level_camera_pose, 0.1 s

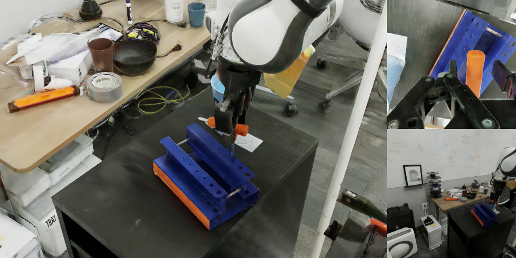R 73 571 659, 0 100 0, -43 0 -90, 50. Camera 735, 0 65 76, 100 0 0
R518643415500600500457500410050

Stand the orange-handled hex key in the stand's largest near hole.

R518643415500600500456500410050
